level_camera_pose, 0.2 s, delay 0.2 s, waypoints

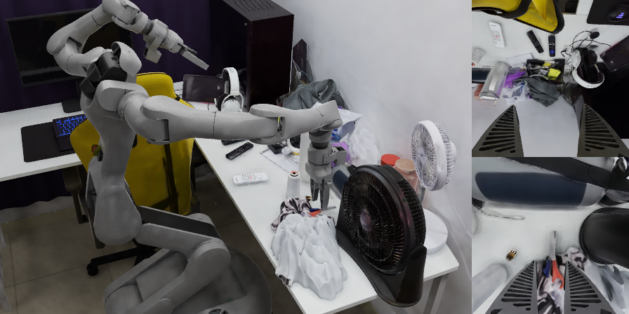R 295 1190 1458, 7 100 -2, 38 -5 -92, 52. L -138 833 1871, 71 63 31, -39 0 92, 118. Camera 1252, 0 56 83, 100 0 0
R574797614507600498538495408052 L466708718571563531461500592118

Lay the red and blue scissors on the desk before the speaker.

R573804613506600497533495406052
